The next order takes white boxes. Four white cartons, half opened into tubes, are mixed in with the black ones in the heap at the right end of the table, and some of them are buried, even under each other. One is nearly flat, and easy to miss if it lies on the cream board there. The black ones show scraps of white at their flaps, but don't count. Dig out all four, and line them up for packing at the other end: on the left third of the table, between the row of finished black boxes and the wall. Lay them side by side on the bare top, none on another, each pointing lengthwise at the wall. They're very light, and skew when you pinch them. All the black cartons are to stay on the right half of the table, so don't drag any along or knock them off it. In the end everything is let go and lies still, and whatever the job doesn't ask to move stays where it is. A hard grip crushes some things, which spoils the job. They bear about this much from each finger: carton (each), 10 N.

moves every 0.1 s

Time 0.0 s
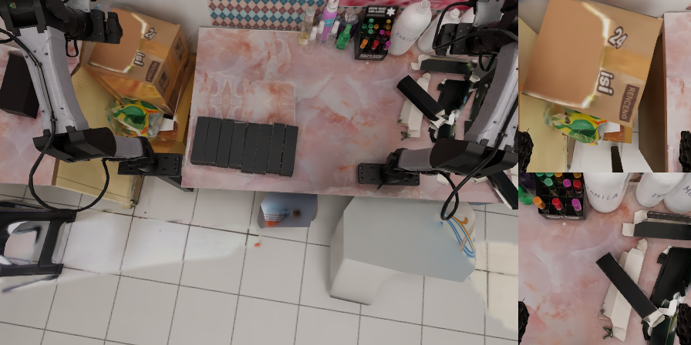C579 R622669362504588548600499495094 L399668372502587550600501494094

R503514499499495500494
R506528498499490500494
R510545498499482500488
R511549500502476500488
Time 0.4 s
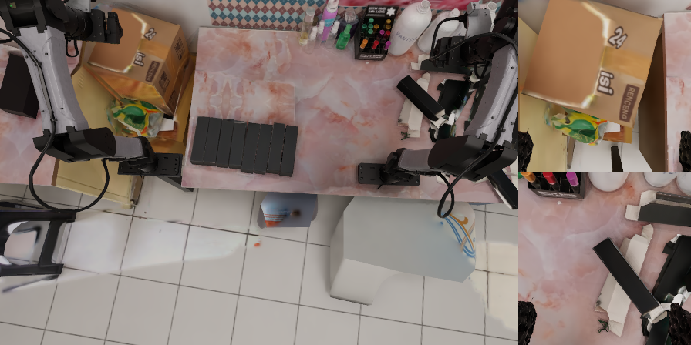C579 R625682360499592540600500502081 L399668372502587550600501494094

R511551503505470500488
R511553506507466500491
R511554507508464500495
R511557508507463499500
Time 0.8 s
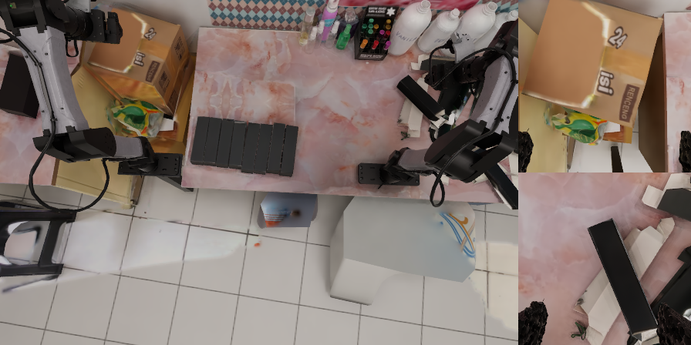C579 R630703357487593536596503527070 L399668372502587550600501494094

R510554509506466500500
R508548509506469500500
R506534509507475500500
R504526507507479500500
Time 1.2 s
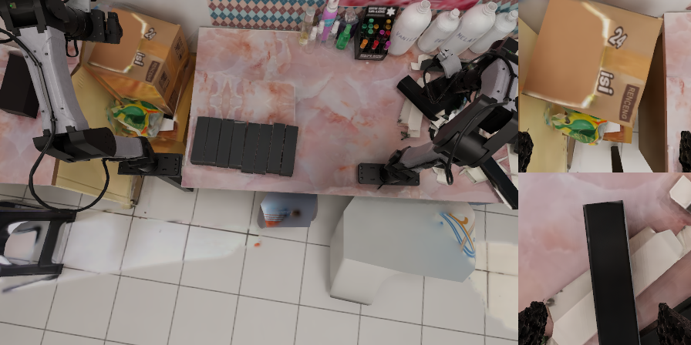C579 R633719357478593531586503551070 L399668372502587550600501494094

R502519505506484501500
R500516503504488502500
R497509503503492502500
R495504502502495503500
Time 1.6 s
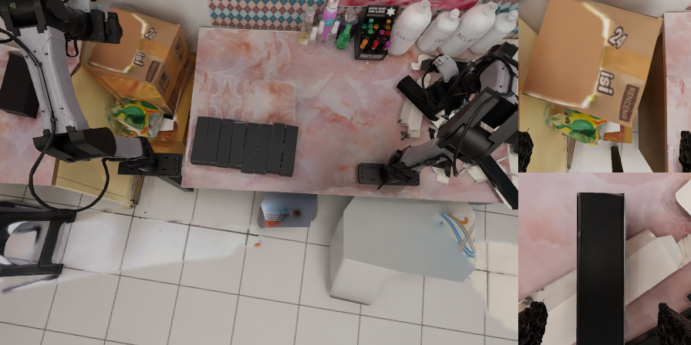C579 R635724358477592531580499560070 L399668372502587550600501494094

R494501501502497504500
R493501500501497504500
R493501499501498505500
R493501499500498505500
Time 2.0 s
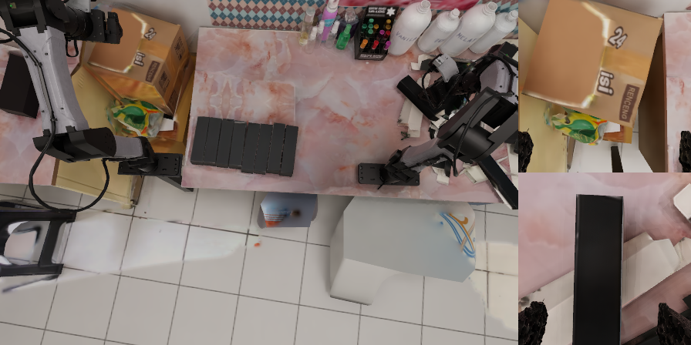C579 R635724359477592532579498562070 L399668372502587550600501494094

R493502499500499505500
R495501499500500503500
R497500498
R498500498
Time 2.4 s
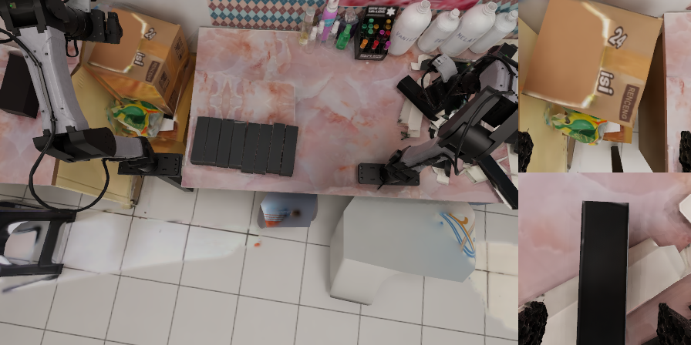C579 R634724359474591532578500562070 L399668372502587550600501494094

hold
hold
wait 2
R500505499
R499512500
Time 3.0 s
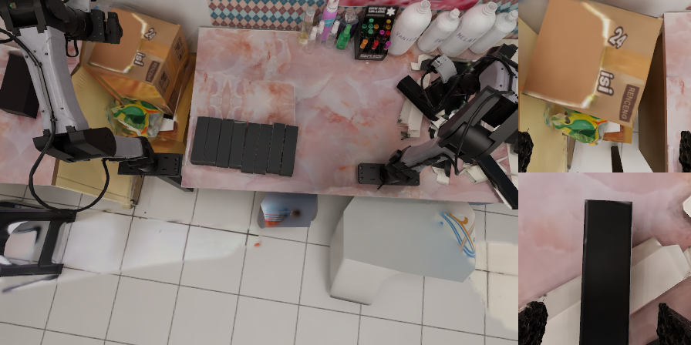C579 R634725358473591532578501562070 L399668372502587550600501494094

R500517501
R502519504
R504521506
R505522507
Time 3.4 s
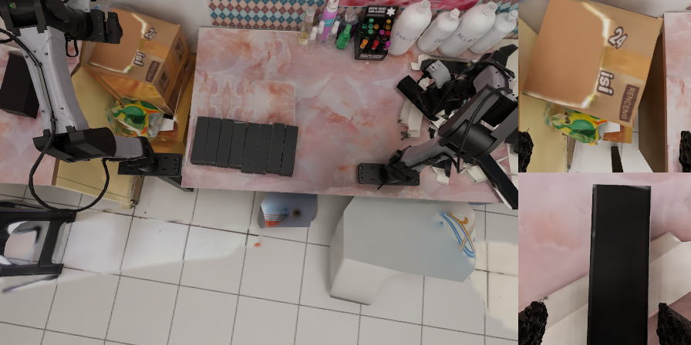C579 R632731357473591531578503562070 L399668372502587550600501494094

R505521507
R505518508
R505512508
R504507508
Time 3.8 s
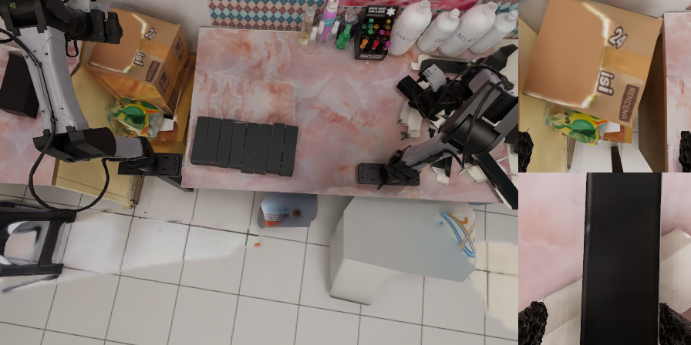C579 R633736357473591531578503562070 L399668372502587550600501494094

R504503507502501499494
R503503505501501499494
R502503504500501500488
R501503504500501500488
